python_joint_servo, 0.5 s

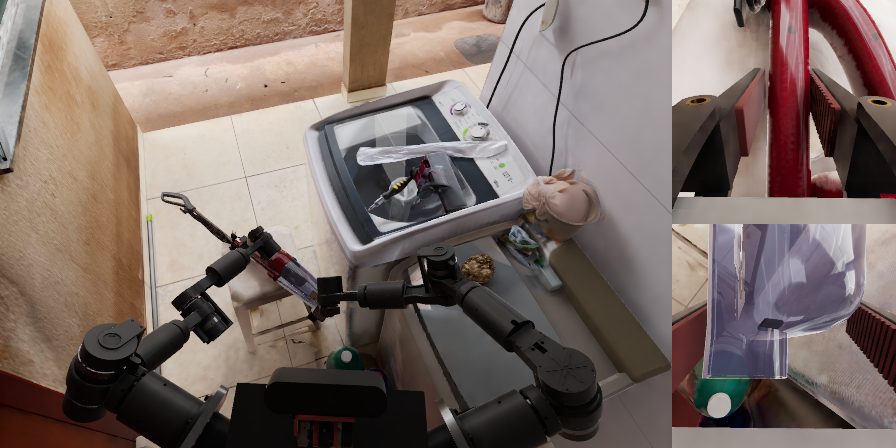R joints -19 100 7 -52 39 63 40, 450 64 -322, 47 12 -87, 77 -55 34, 82. L joints 33 96 -73 -22 0 65 -93, 665 375 -382, 31 28 -91, 77 -63 7, 30. Camera -136 -19 1014, 57 3 -82, 5 -100 0
right.servo_j([-0.340, 1.750, 0.116, -0.912, 0.685, 1.102, 0.698])
right.gripper.move(0.082)
left.servo_j([0.568, 1.667, -1.280, -0.385, 0.006, 1.134, -1.618])
left.gripper.move(0.030)

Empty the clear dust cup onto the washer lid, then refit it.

right.servo_j([-0.348, 1.738, 0.125, -0.943, 0.671, 1.119, 0.706])
right.gripper.move(0.042)
left.servo_j([0.575, 1.663, -1.281, -0.397, 0.003, 1.134, -1.599])
left.gripper.move(0.000)
